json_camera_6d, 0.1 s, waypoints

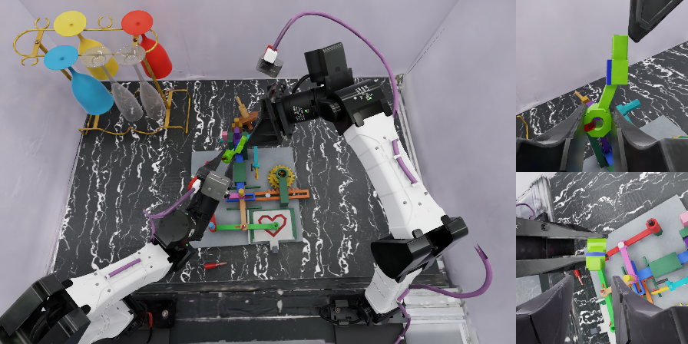R -10 -79 591, -91 14 38, 24 -56 79, 36. L -69 -37 640, 42 -90 11, 90 43 6, 22. Camera 839, 1 -37 -93
{"right": {"position": [-0.010, -0.079, 0.591], "rotation": [-0.329, -0.814, -0.478, 0.243, -0.562, 0.790], "gripper": 0.036}, "left": {"position": [-0.069, -0.037, 0.640], "rotation": [0.104, -0.077, -0.992, 0.902, 0.427, 0.061], "gripper": 0.022}}

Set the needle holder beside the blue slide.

{"right": {"position": [-0.024, -0.081, 0.596], "rotation": [-0.352, -0.798, -0.489, 0.238, -0.581, 0.778], "gripper": 0.036}, "left": {"position": [-0.069, -0.037, 0.639], "rotation": [0.096, -0.089, -0.991, 0.901, 0.432, 0.048], "gripper": 0.000}}
